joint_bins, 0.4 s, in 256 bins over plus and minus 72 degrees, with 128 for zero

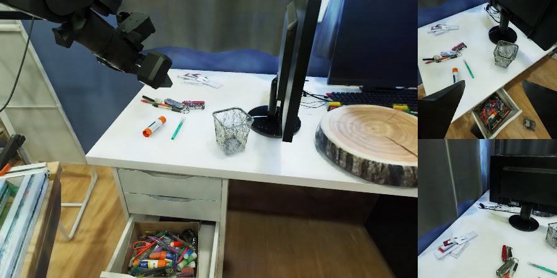R joints 36 88 68 -24 1 3, 353 249 269, 60 40 -70, 54 -84 -2, 86. Camera 321 -310 489, 22 79 -57, 96 -27 1

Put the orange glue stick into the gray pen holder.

148 149 125 151 129 128 254
